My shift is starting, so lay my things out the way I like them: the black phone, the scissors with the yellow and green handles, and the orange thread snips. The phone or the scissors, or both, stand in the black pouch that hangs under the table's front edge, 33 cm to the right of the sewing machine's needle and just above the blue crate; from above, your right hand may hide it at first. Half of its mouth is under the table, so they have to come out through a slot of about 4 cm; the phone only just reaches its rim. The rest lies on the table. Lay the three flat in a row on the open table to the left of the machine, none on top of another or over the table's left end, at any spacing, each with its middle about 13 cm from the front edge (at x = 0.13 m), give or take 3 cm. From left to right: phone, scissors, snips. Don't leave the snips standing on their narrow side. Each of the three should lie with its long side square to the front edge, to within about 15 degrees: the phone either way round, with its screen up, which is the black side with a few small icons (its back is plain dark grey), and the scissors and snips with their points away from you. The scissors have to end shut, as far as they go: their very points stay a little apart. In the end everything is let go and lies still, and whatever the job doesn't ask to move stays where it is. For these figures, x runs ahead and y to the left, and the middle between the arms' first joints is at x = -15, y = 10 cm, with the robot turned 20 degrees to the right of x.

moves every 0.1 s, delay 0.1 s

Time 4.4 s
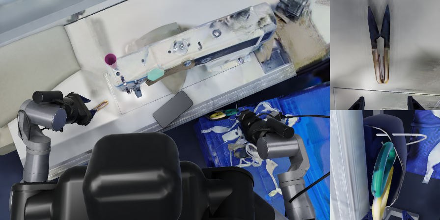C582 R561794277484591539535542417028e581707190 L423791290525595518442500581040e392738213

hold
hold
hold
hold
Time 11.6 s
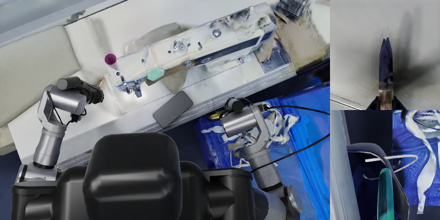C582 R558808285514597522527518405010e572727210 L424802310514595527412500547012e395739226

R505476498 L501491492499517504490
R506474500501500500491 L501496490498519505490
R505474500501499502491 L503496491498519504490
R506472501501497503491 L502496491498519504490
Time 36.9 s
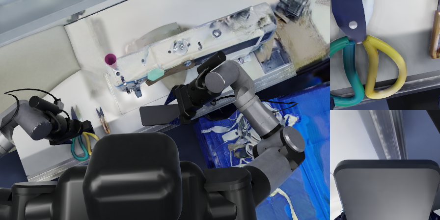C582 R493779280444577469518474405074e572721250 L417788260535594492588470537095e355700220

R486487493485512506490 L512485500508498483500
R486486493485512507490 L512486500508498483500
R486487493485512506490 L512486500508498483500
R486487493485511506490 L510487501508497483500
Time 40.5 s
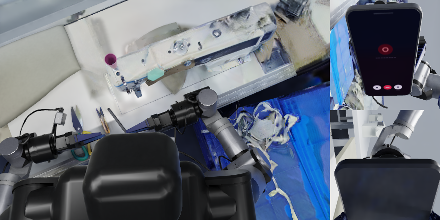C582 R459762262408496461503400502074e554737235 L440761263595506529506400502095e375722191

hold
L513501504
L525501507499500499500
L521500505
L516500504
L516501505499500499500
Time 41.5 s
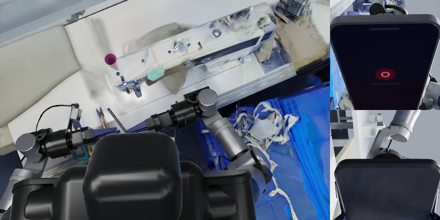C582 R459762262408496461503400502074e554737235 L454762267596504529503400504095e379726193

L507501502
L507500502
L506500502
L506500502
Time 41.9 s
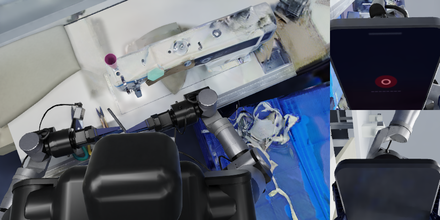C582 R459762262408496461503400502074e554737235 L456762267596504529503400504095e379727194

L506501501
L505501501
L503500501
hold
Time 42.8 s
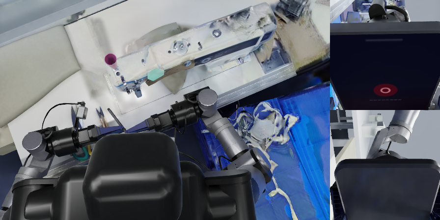C582 R459762262408496461503400502074e554737235 L458762268596505529503400504082e380727194

L500500500500500500460
L500500500500500500460
L500500500500500500460
L500500500500500500460
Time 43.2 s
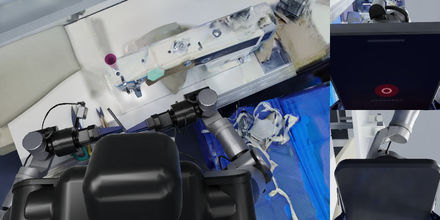C582 R459762262408496461503400502074e554737235 L458762268596505529504400504074e380728194

hold
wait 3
R500500500500500500524
R500500500500500500524
R500500500500500500521
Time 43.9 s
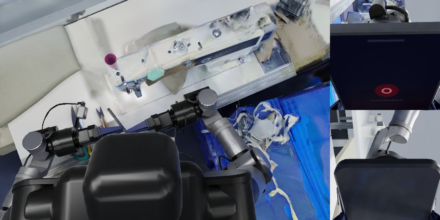C582 R459762262408496461503400502094e554737235 L458762268596505529504400504074e380728194

hold
hold
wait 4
R509501504
R518501508
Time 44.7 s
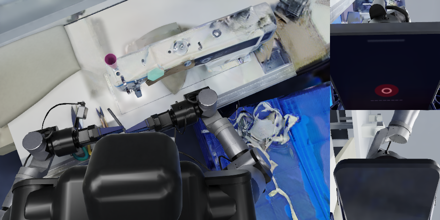C582 R460762262408496460504400502097e554737235 L458762268596505529504400504074e379727194

R528500514 L486500496
R532497515 L472501492499500502490
R523498512 L475503495499500503490
R522497511 L478506496496501507490
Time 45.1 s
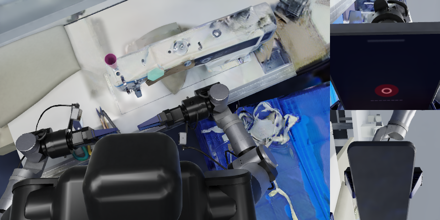C582 R471761267408496461503400502097e558735238 L451763266596507529505400505074e376724193

R528494513 L475510496493501511490
R527495514 L476510497495501511490
R522496511 L476511497494502512490
R522495510 L471515496491503516490
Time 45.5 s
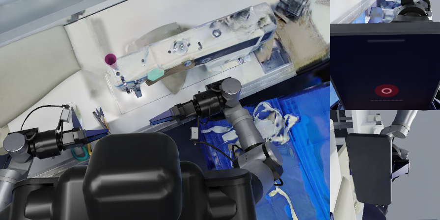C582 R481759271408496460504400502097e562732241 L442767264594524525521403515074e369717194

R515497508e511491508 L467516496491503518490
R505499504e509492506 L467515496492503517490
R500502499 L467515496491502517490
L467515496491502517490
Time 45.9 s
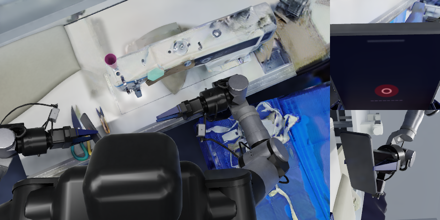C582 R484758273408496461504400502097e564730243 L428774262585549516544414527074e361707198

L468515496492503517490e487481513
L468515496491504517490e489484515
L468514497491503517490
Re505495503 L467515497491503518490
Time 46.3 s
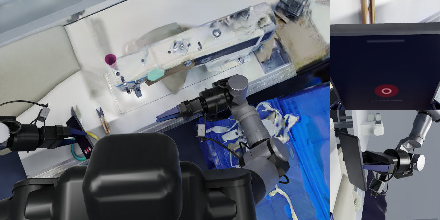C582 R484758273408496461503400502097e565729243 L415780260571570505565432535074e356699204

Re506495504 L468515495491503517490
L468514496491504517490
L467515496491503517490
L467515497491503517490
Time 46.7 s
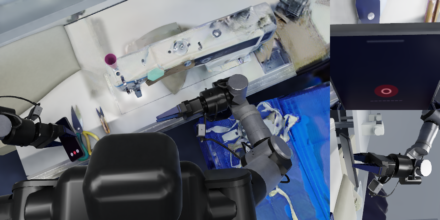C582 R484758273408496460503400502097e565728244 L400787257549587489582459540074e353694213

L466515496491503517490
L466515497491503517490
L467515497491503517490
L471514498491502515490
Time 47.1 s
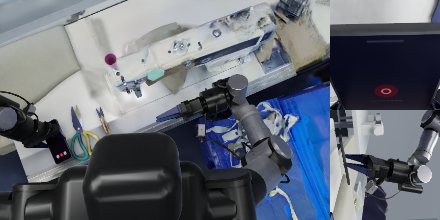C582 R484758273408496461503400502097e566728244 L387793255528593477590483541074e353695219

Re505495503 L481509499494501510490
Re505495504 L487510500497501507490
L489513499498501505490
L491513499497501504490
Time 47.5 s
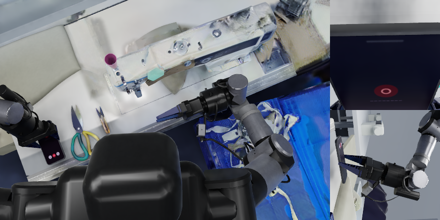C582 R484758273408497460503400502097e567727245 L381798255517594471592496540074e355699224

L492511499497501504490
L495506501
L497505500
L498506501
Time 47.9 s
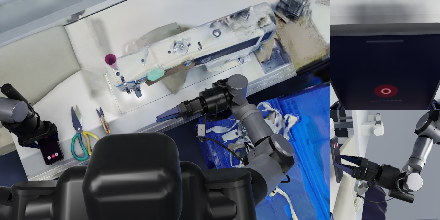C582 R484758273408496461503400502097e567727245 L379801254514594468592500539074e356702226

L499507500
L499507501
L499507501
L499506501
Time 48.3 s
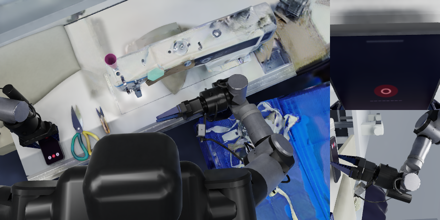C582 R484758273408496461503400502097e567727245 L379804254514594468592500539074e357704226

Re504496503 L499505501
Re504496503 L499503501
hold
hold
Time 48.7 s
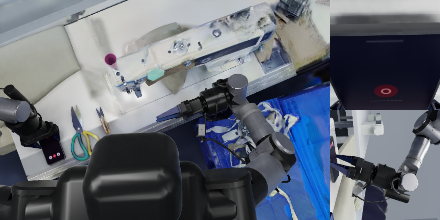C582 R484758273408497461503400502097e567726246 L380805254514594468592500539074e357705227

hold
hold
hold
hold
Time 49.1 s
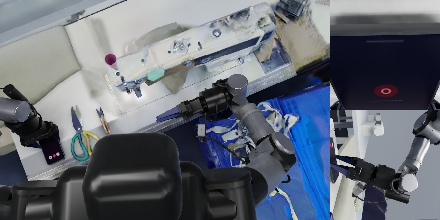C582 R484758273408496461503400502097e567726246 L379805254514594468592500539074e357705227

hold
hold
L500500500500500500520
L500500500500500500520
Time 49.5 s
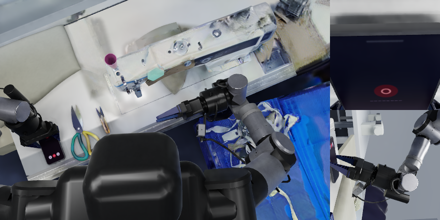C582 R484758273408496461503400502097e568726246 L379805254514594468592500539075e357705227

L500500500500500500518
hold
hold
hold
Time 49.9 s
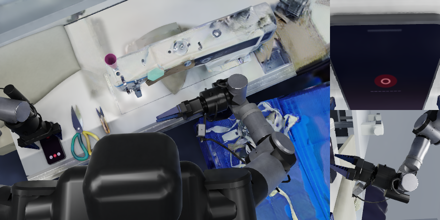C582 R484758273408496461503400502097e568726246 L379805255514594468592500539093e357703227

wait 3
L498488504
L496477507
L487466513
L479462513
L475468511
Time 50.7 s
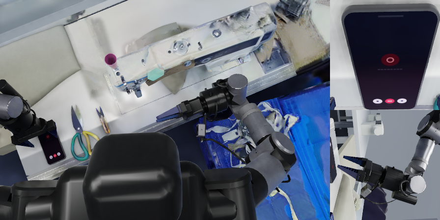C582 R484758273408496461503400502097e568726246 L375793258514594467592500539093e355698227

L477476508
L487488503
L495496502
hold
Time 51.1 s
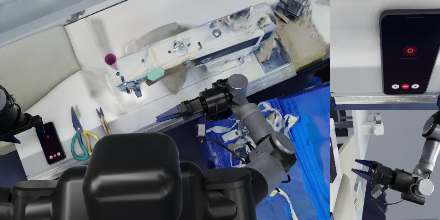C582 R484758273408496461503400502097e568726246 L369787260513594468592500539093e353693228

hold
hold
hold
hold
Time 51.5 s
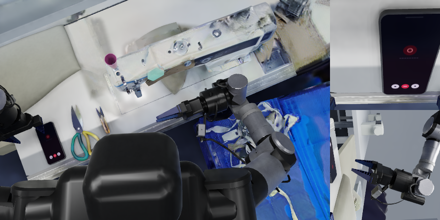C582 R484758273408496461503400502097e568726246 L369787260514594468592500539093e353693228

hold
hold
hold
hold
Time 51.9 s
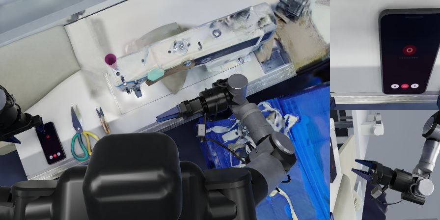C582 R484758273408496461503400502097e568726246 L369787260514594468592500539093e353693228

hold
hold
hold
hold
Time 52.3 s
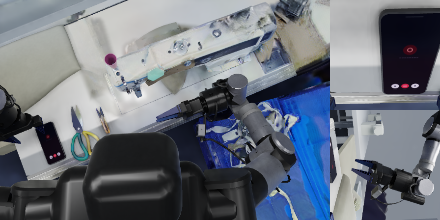C582 R484758273408496461503400502097e568726246 L369787260514594468592500539093e353693228

done
